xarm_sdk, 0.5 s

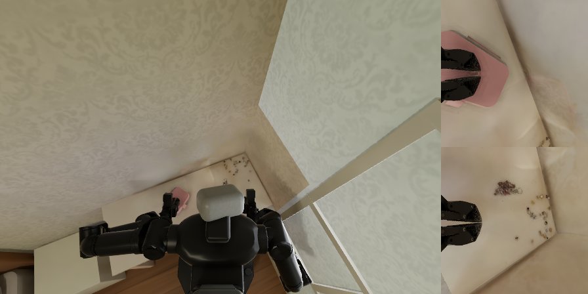R 289 -179 81, 61 4 -79, 6 -100 0, 0. L 280 264 65, 67 -6 -74, -8 -100 0, 8. Camera -84 9 1430, 48 -2 -88, 0 -100 2
right.set_servo_cartesian([288.8, -178.7, 80.7, 179.8, -37.7, 3.6])
right.set_gripper_position(0)
left.set_servo_cartesian([280.5, 263.9, 64.8, 179.9, -42.2, -4.7])
left.set_gripper_position(73)

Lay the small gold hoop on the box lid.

right.set_servo_cartesian([288.8, -178.8, 80.7, 179.8, -37.7, 3.6])
left.set_servo_cartesian([277.9, 264.1, 58.9, 179.6, -42.1, -4.5])
left.set_gripper_position(20)
